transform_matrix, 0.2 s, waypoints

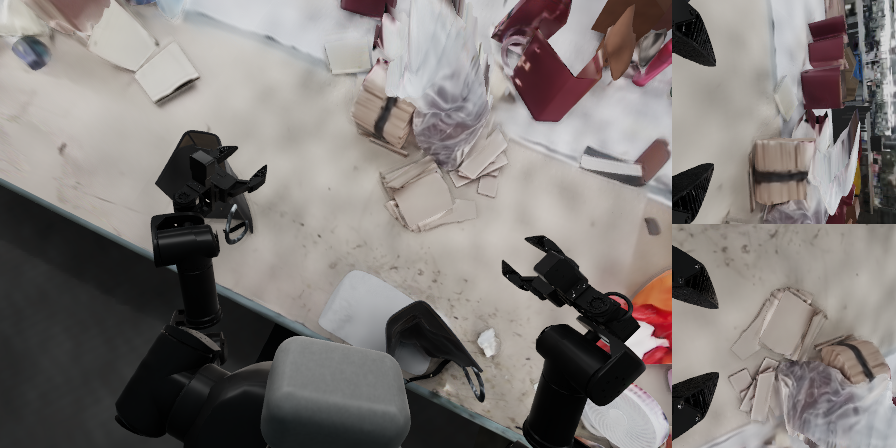R 523 -276 303, 51 44 -74, 86 -32 41, 65. L 502 425 255, 92 -11 -37, -13 -99 -5, 92. Camera 159 17 1117, 29 13 -95, 43 -91 0
right matrix: 0.055 0.857 0.513 0.523 0.840 -0.317 0.440 -0.276 0.540 0.407 -0.737 0.303; gripper: 0.065
left matrix: 0.362 -0.132 0.923 0.502 -0.093 -0.990 -0.105 0.425 0.928 -0.048 -0.371 0.255; gripper: 0.092

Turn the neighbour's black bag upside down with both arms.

right matrix: -0.148 0.871 0.469 0.528 0.907 -0.070 0.415 -0.228 0.394 0.487 -0.780 0.326; gripper: 0.053
left matrix: 0.316 -0.095 0.944 0.470 -0.091 -0.993 -0.070 0.453 0.945 -0.064 -0.322 0.265
